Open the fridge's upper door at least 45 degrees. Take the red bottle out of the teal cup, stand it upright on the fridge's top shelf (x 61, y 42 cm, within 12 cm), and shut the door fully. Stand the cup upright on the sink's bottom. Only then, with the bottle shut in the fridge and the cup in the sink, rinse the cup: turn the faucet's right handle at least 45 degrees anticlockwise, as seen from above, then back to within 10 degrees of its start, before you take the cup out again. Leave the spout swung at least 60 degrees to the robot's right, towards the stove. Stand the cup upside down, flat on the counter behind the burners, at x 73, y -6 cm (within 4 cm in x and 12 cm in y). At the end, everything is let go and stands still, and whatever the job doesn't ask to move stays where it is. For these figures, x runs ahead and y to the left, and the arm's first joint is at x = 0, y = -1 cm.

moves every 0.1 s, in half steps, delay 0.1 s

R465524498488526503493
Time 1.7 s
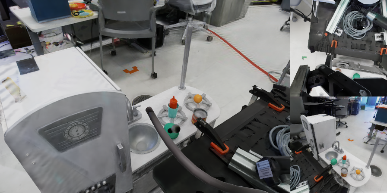C541 R580516345528595487429511431088e630429259

R427550497475550506493
R395570501464572511488
R377580511457582510494
R371582521453586511489
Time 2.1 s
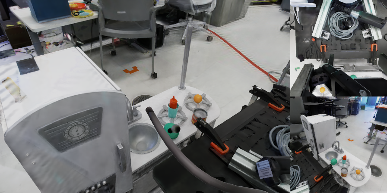C541 R571522341519594472415502447076e625427266

R370582523453588509494
R370578523453588509487
R369576521455588509492
R369574521455588509486
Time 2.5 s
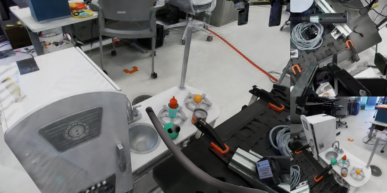C541 R553535342495585448401488489064e613424285

R371572519455588509493
R371572519457588508488
R373574520457588508494
R377576518457588508489
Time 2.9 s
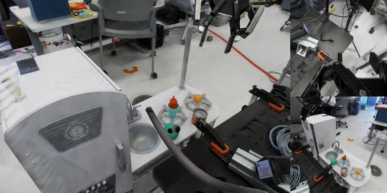C541 R533547343465571439408485535049e604427300

R380578513457586508493
R379580502459580508490
R380582496462572505495
R390578486470554503495
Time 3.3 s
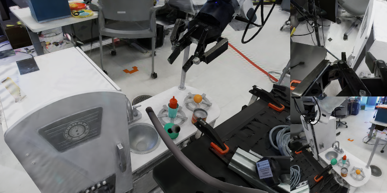C541 R515558344436555447432492573037e596431311

R400574479480540501500
R411568474488524501500
R416562475496512501500
R438542488500506502500
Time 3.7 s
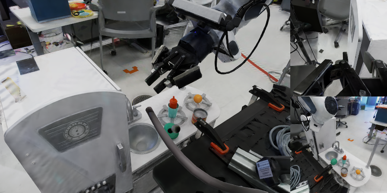C541 R502570339426549454448501585034e588437317

R459524502
R476510512
R486502518
R488498517
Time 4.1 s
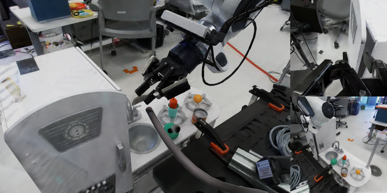C541 R497574337426549454448501586034e583440319

R489498515
R492498510
R495500505
hold
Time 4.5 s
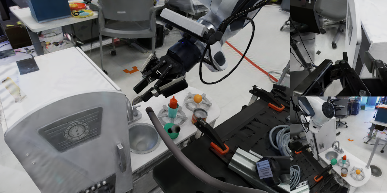C541 R496574338424549456450500586034e583440320

hold
hold
hold
hold
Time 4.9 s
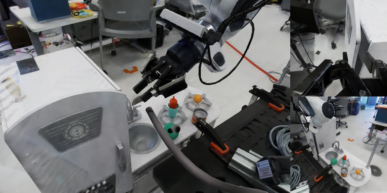C541 R495574339424549456450500587034e583440320

hold
R486512495
R472526488
R463536482
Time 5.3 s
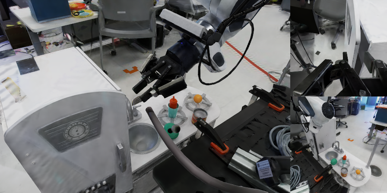C541 R495574339424548457450500587034e583440320

R460542479
R460538479
R462532480
R465528484
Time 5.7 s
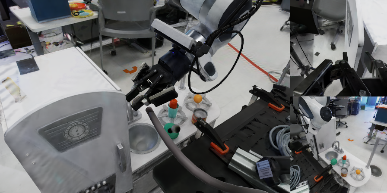C541 R489579336424548456450500587034e579444323

R467524483
R477518489
R486512493
R500506484
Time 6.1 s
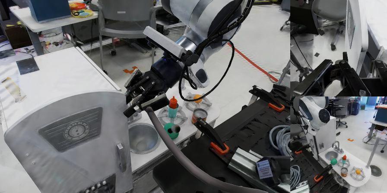C541 R485582333424548456450500587034e576446324

R508504473
R518502455500502498500
R528502438
R540500418501504498500
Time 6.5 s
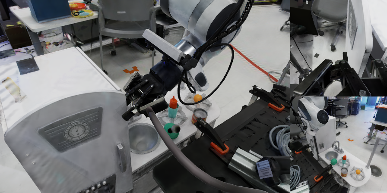C541 R485583331423547457451500587034e576447324

R549494406501504498500
R552488391503506495500
R554482382503506495500
R546480376503506495500
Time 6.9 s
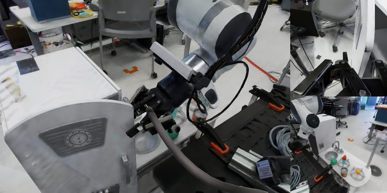C541 R488585319421547460455501589034e575445321

R541478373503506497500
R533478383503506497500
R527480393504506499500
R522480410
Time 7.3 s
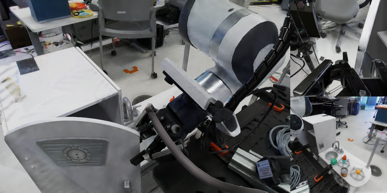C541 R491585302420547463459502591034e575442315

R519480425504502499500
R515482441504502499500
R513482452
R513484468
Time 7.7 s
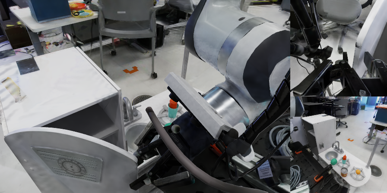C541 R492584291419548466461501592034e574440310

R514484480
R514484490
R514484497
R514484497
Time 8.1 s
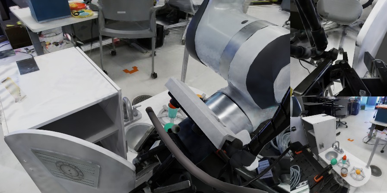C541 R492584288419548466462501592034e574440309

R514484497
R512484497
R508488498
R504492499
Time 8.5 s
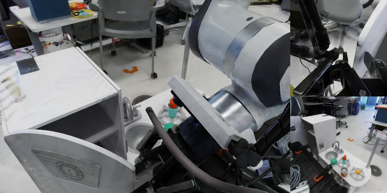C541 R493583288419548466461500592034e575438307

hold
hold
R499504502
R499504502
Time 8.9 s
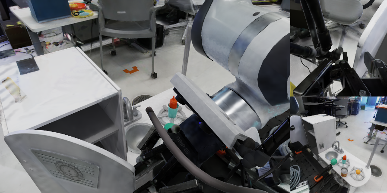C541 R494582287419549466461499592034e576437306

R499504502
R498504500
R498504499
R498504499
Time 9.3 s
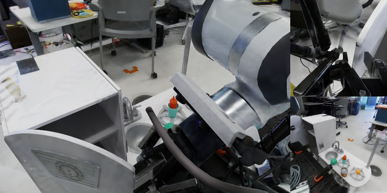C541 R494582288419549466462500592034e576437306

R498504499
R498504499
R498504499
R498504499
R498504499
R496502499
R496500501
R496500501
hold
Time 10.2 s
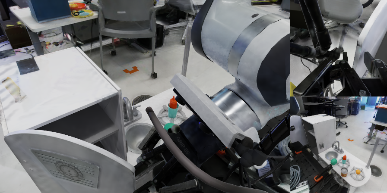C541 R494582288419549466462500592034e575437306

hold
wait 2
R521484518
R542470537
R552460578499502502506
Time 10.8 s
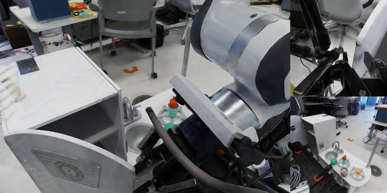C541 R494583288420549466461500592034e576437306

R558452612499506504506
R551452644498510507515
R543458660498510507510
R536468664496510507517
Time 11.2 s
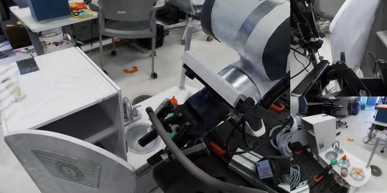C541 R500579305418547467462500593046e582436309

R526474669496510509509
R522484669494508510516
R522498669494508508509
R529516670494508508513
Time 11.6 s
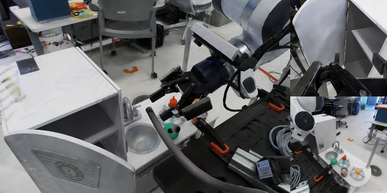C541 R505575331415543471467498594065e587437316

R535528671494508508505
R541540669494506508509
R547550670494506508500
R549556669492506510508
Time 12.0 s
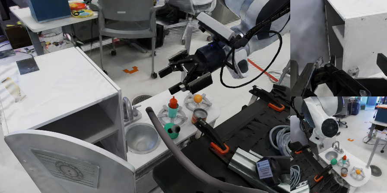C541 R512577357412540474471498596076e589443328

R551560669492506510500
R554570662492508510506
R555580658494508510500
R555596643494508510505
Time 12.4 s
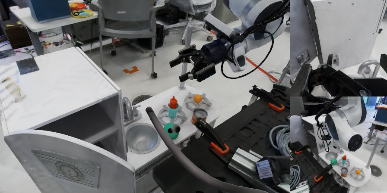C541 R522586382409536478476499597084e592455342

R557608632495508512500
R558626612495508512500
R560636596495508512500
R560644584495508514500
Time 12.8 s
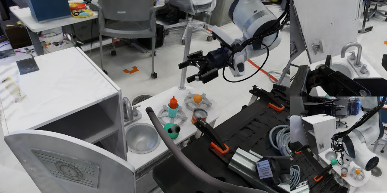C541 R533601400407533483482499598088e596474354

R558644577497508513500
R540634564499506513500
R527624553501504512500
R505606538502502510500
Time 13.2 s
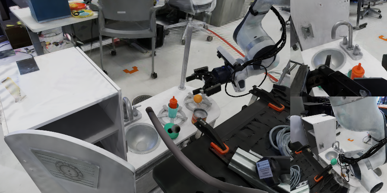C541 R543623408405529487487501599088e601496362

R488594528502500508500
R481558523501498506500
R479526524501500506500
R483502525501500506500
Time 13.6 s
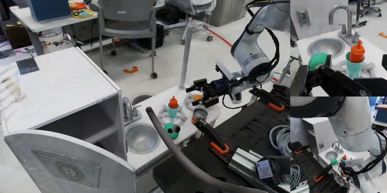C541 R544637409405528487487501599088e603512363

R489490523
R491486521
R492486516
R495490512
